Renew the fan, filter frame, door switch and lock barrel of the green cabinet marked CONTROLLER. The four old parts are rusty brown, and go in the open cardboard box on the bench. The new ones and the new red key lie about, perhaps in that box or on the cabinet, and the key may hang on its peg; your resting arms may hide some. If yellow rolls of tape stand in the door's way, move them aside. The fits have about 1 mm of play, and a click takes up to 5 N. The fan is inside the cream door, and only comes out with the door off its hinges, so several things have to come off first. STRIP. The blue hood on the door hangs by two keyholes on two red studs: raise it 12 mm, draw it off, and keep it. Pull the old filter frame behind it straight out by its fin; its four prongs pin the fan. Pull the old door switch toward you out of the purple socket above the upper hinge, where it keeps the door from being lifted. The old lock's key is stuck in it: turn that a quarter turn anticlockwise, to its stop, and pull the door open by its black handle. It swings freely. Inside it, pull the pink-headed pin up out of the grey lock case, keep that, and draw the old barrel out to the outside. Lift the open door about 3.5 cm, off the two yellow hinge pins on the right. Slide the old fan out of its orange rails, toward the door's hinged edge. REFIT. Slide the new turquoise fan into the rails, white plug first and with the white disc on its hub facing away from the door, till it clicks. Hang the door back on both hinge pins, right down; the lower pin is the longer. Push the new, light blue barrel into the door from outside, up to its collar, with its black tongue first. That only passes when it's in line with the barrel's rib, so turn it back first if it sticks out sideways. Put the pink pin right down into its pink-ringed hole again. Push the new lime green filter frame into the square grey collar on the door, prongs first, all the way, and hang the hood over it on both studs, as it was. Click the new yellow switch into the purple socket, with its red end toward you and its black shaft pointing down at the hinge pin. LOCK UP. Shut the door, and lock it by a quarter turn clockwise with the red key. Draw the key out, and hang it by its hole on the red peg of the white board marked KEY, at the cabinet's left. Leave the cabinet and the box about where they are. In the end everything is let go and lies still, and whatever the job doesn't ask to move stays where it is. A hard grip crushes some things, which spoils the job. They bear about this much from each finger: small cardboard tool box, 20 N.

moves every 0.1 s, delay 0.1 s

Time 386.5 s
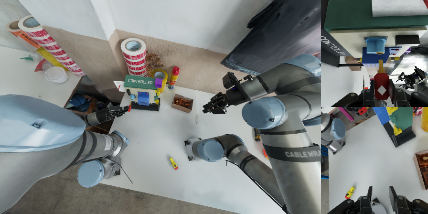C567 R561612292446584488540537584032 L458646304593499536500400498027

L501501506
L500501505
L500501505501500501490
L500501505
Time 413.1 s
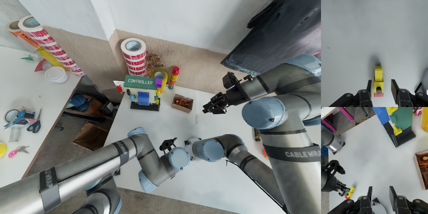C567 R561612292446584488540537584032 L530675227511599487586497552037

L500512497499501501506
L500516496499501501506
L500518496
L501521496
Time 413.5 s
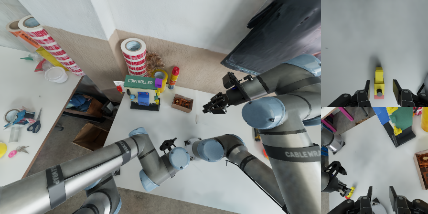C567 R561612292446584488540537584032 L530678226510599486586498551043

L500517496
L501519496
L501519496500501501500
L501519496
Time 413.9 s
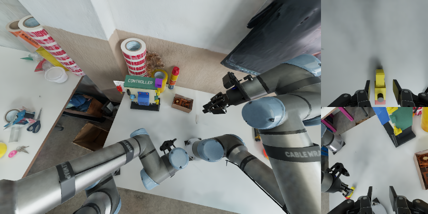C567 R561612292446584488540537584032 L530682226510599486586498551043

L501519496
L501520497
L500516497
L500515498
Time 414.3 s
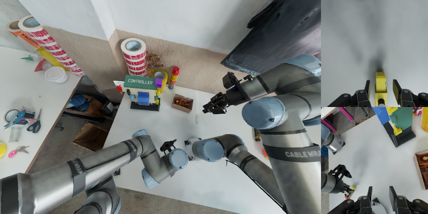C567 R561612292446584488540537584032 L531687225509599486587499550043

L500514498
L500512498
L500511498
L500507498
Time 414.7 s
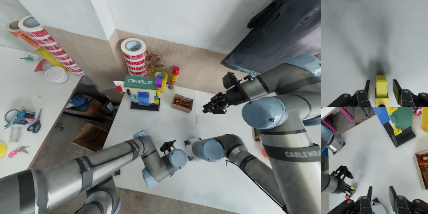C567 R561612292446584488540537584032 L531690224509599486587499550043

L500505499
L500503499499499500460
L500502499499499500460
L499501500499499500460
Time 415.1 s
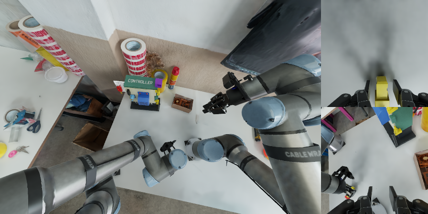C567 R561612292446584488540537584032 L531691224509599486587499550043

hold
L499500500500500500468
L499500500500500500481
L500500500500500500481
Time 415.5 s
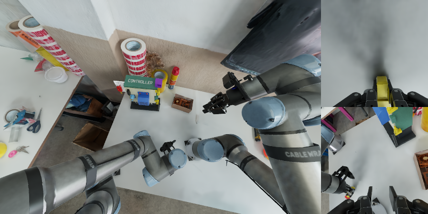C567 R561612292446584488540537584032 L531691224509598485586499551019

L500500500500500500481
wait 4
L500495500
L501490501
L501484501
L502479501
L502481501
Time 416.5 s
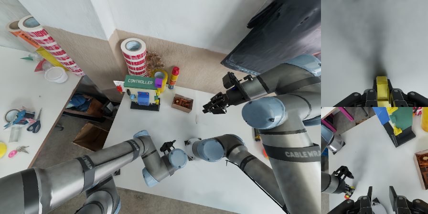C567 R561612292446584488540537584032 L531689224509598485586500551019

L501481501
L501482501
L501486501
L501490501
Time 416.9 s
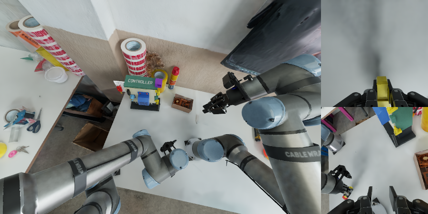C567 R561612292446584488540537584032 L531685224509598485586500551019

L501493501
L501496501
L501497501
hold
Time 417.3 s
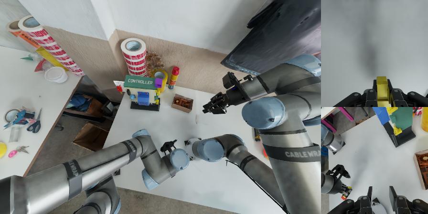C567 R561612292446584488540537584032 L531683224509598485586499551019

hold
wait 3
L499501501
L496499506498499500490
L492496512496497500490
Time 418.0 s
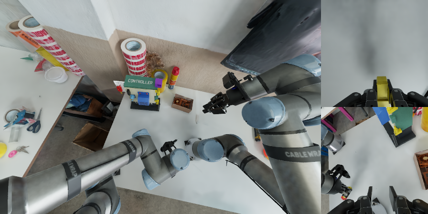C567 R561612292446584488540537584032 L531683225510598485586499551019

L486493520493495499490
L480488527489493498490
L475484534486491496490
L472480539484488494490
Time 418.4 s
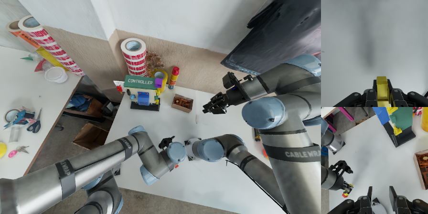C567 R561612292446584488540537584032 L527680231512597478583502555019

L469475543482486491490
L467471545481483487490
L467467547481481483490
L468464549482478479490
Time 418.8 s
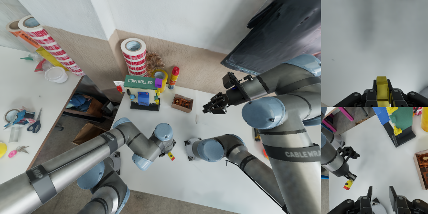C567 R561612292446584488540537584032 L520675241522592468577504564019

L470461551484476476490
L471458554487473473490
L473456557491471471490
L474455560495470470490
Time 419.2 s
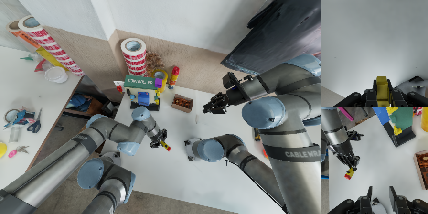C567 R561612292446584488540537584032 L512664255551579465560497580019

L474455563499468470490
L473457565502468470490
L471459565505467472490
L470462564508468474490
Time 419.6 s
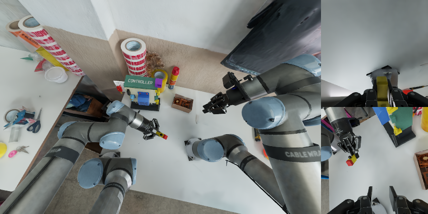C567 R561612292446584488540537584032 L506655268573565479539486591019

L469465562510469478490
L469469557510472481490
L471474550510475485490
L475479540508480488490
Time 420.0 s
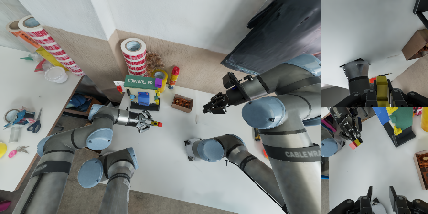C567 R561612292446584488540537584032 L498647283586551504511474596019

L481485529506485492490
L487491518504490495490
L493495510502494497490
L497498505501497498490
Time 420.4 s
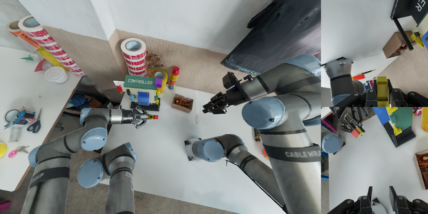C567 R561612292446584488540537584032 L494643289588545517498468595019

L499499502
hold
hold
hold
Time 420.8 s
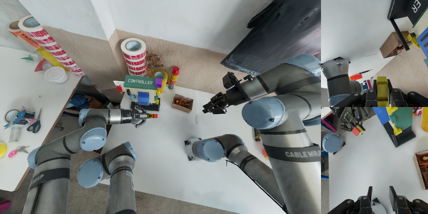C567 R561612292446584488540537584032 L493643290588544518497468595019

R497500502499501500500
R490501505496502500500
R479503510492504501500
R465505515487505502500
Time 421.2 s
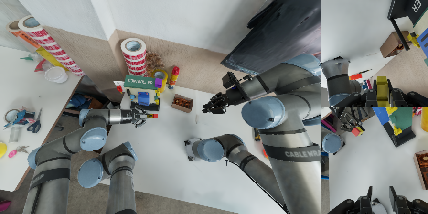C567 R560613292446583487541539583032 L493643290588544518497468595019

R451508519481507503500
R438511520476508502500
R427514519472509501500
R418517515468510499500
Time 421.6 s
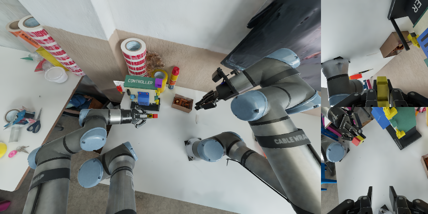C567 R548614297444579478545552573032 L493643290588544518497468595019

R413520509466510497500
R411522502465510495500
R413523495466509493500
R418523489468507492500
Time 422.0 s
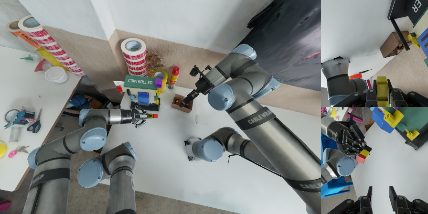C567 R527619299443572461552568552032 L493643290588544518497468595019

R427521486471506491500
R440519485476505492500
R456515487482503493500
R471510491488502495500
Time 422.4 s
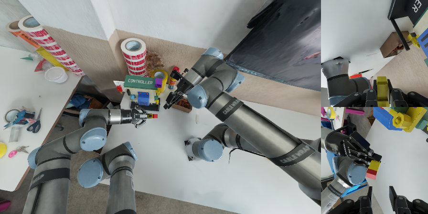C567 R510624295446566448559574533032 L493643290588544518497468595019

R483506494493501497500
R491503497496501499500
R496502498
R498501499
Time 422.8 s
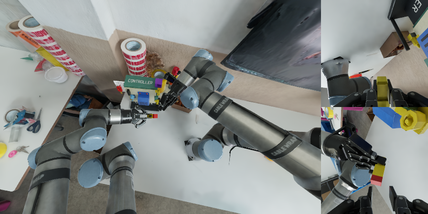C567 R506625294447564445561574528032 L493643290588544518497468595019

hold
hold
R496502496500501495513
R493504493499502491513
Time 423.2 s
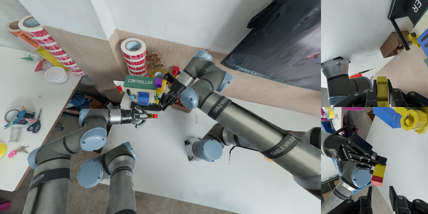C567 R506625294447564444561574527032 L493643290588544518497468595019

R494504493499502491513
R492504492499503489513
R491504492499503489506
R491504491500503489500
